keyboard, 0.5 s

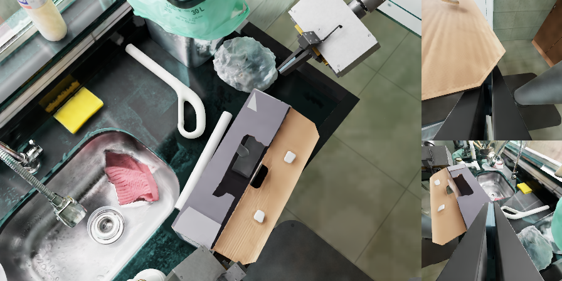R 145 657 376, -71 57 -42, -52 -1 86, 0. L 68 780 26, 61 57 55, 67 0 -74, 0. Camera 940, 0 94 33, 100 0 0

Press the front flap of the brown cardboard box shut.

L> d4 r24 w1
